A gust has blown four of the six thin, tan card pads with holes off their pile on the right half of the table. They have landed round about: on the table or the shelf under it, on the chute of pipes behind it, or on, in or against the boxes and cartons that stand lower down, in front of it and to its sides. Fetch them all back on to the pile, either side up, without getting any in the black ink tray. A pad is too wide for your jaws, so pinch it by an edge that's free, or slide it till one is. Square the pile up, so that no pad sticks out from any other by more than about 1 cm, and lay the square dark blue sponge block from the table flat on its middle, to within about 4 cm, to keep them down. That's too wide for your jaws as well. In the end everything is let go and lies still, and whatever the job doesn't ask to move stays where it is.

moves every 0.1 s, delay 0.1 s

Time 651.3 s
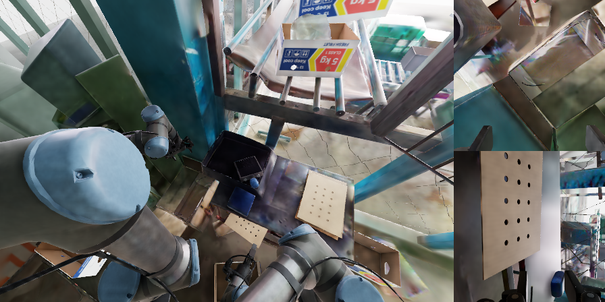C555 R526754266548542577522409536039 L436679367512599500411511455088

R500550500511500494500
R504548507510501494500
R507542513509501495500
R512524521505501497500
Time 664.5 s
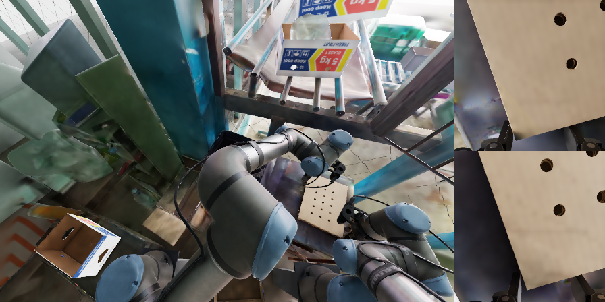C555 R613692270500600500569500572052 L595692341499600500431499428053

R502467495 L498466508
R501474498 L499474505
R501488499 L500488503
hold
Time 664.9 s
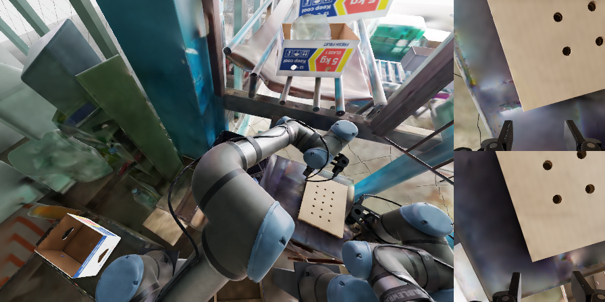C555 R614683269500600500569500572052 L594684343500600500431499428053

hold
hold
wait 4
R487492501499498503500 L491490493496501504500
R474484501499496506500 L482480486492501507500
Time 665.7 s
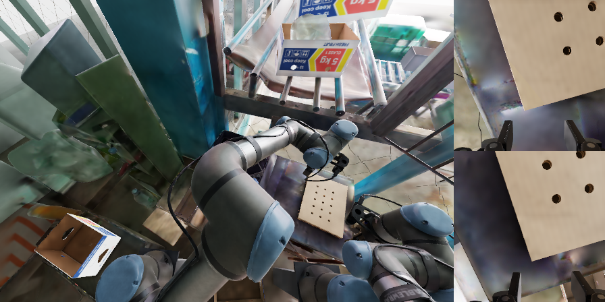C555 R613683269500600500569500573052 L593683342499600499431498428053

R454480502498494509500 L470462482488500510500
R445483501498492510500 L464453482487499510500
R436491505497492510460 L459443489488498508494
R434497508497492510460 L458440494489497506494
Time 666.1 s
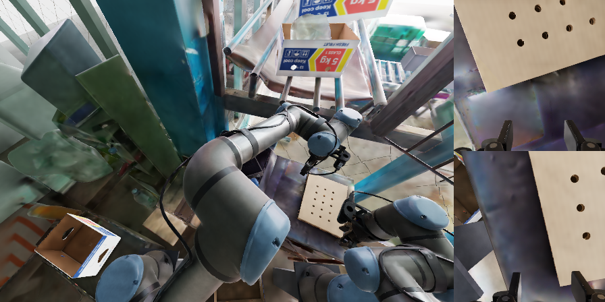C555 R595677270488599497561510579051 L581668336486598483433479429052

R432504512497493508460 L456439505491496502494
R433506514497494507464 L456441510492496499500
R433505515497495506478 L452447520495495495500
R433503515497496505490 L450453524497495492500
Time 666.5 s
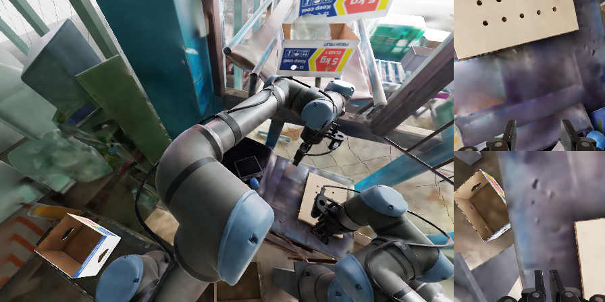C555 R571678276479597492553518583000 L565647339488596473436472428046

R433499516498497504500 L444465529500495490500
R433496518499497504500 L441473531501496488500
R435494522499498504500 L435490526503496487500
R437494524499498504500 L432501520503496485500
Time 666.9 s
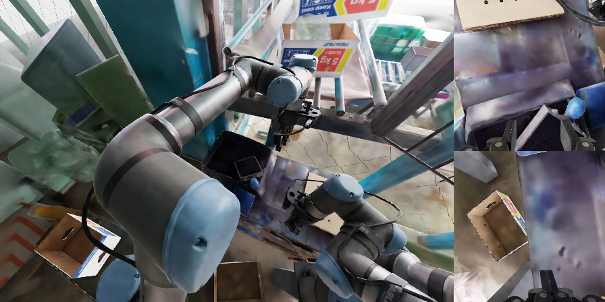C555 R547677282474596490549522584000 L544636350503596473437481425046

R446493529498499505500 L434516500503496485500
R453493531498500506500 L439522487503496485500
R467498531498500506500 L446529470503496486500
R475504529498501505500 L449531464503495486500
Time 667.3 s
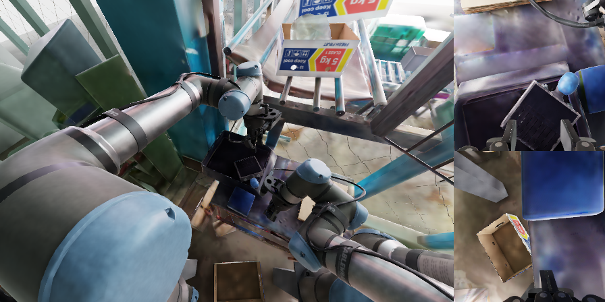C555 R529675294468594488547527584000 L522643348522595478439496421046

R489505518499500503500 L453534457503495487500
R495502508 L455535455503495487500
L458537454504496488500
L460539454504495488500
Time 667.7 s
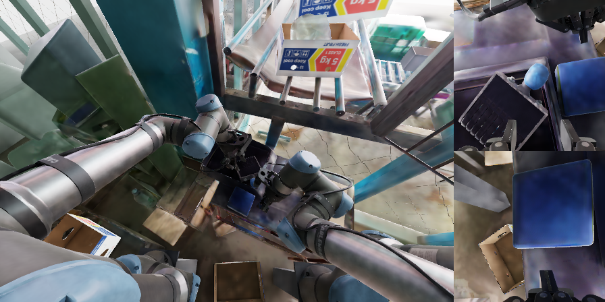C555 R526676298465593487546529584000 L505656332539591483444509418046

L465542460504495489500
L469543466504495489500
L477542477503496491500
L483540484503497493500
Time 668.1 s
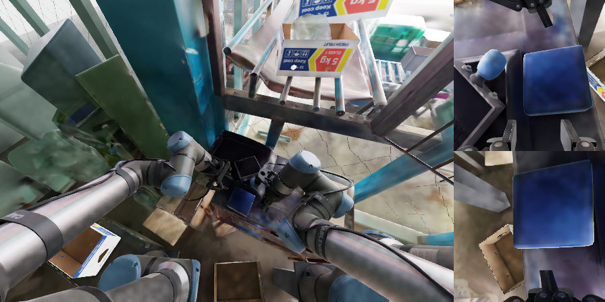C555 R526676298465593487546529584000 L493671319552585490451520415046

L492525493501499496500
L497512496
hold
hold
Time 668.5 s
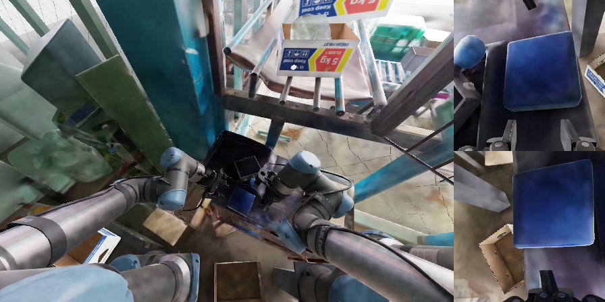C555 R526676298465593487546529584000 L491677317555583492453523415046

hold
R499508502500499500500 L501507499500498500500
R498515504500497500500 L502514497500496500500
R496523505 L504523495500497500500
R494525504 L506526495
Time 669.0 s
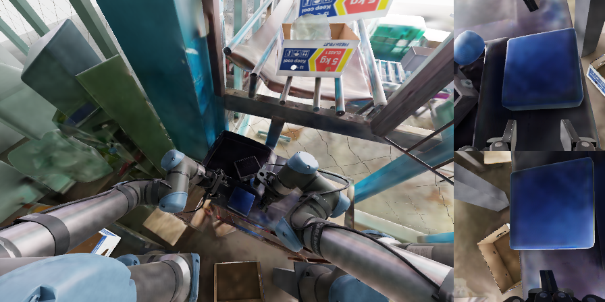C555 R526680299466593486544529585000 L492681317555583494456523413046

R493522504 L507523496
R493518503 L507518496
R494510504 L507510495
R493506504 L507507495
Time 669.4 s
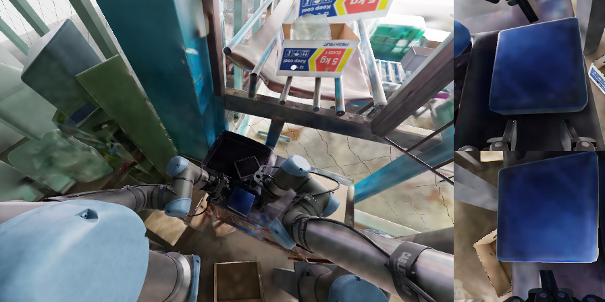C555 R523687300466593486544529585000 L494688316555583494455523414046

R493502504 L507502495
R492501504 L506501496
R495498503 L504498497
R497495502 L502496498
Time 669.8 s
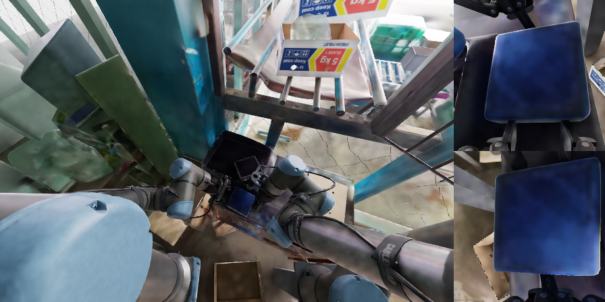C555 R521687301466593486544529585000 L496688315555583494455523414046

R499487501 L500488498
R499480502 L500482499
R498473502 L500475500
R498471502 L501473500
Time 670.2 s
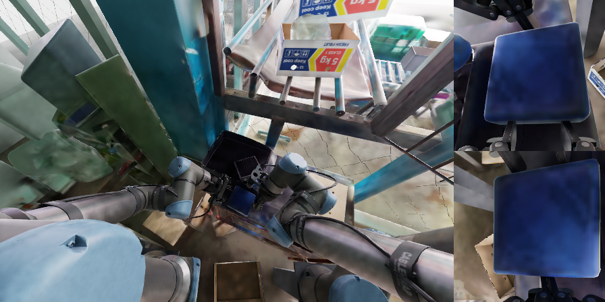C555 R522682301466593486544529585000 L496683314555583494455523414046

R498480502 L501481500
R499490502 L500491500
R499499502
R499499502
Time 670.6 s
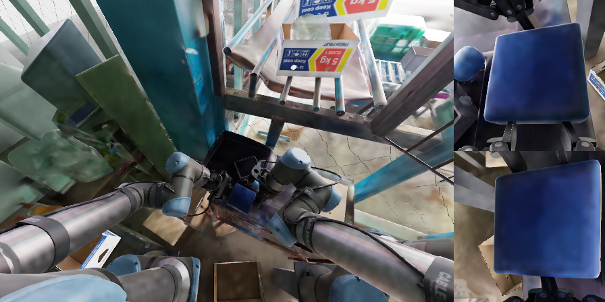C555 R522677301466593486544529585000 L496678314555583494455523414046

R499499502
R499499502
R499499501
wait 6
R503495498 L505496497
R508491496 L510492495
R520490491502500499500 L522491490
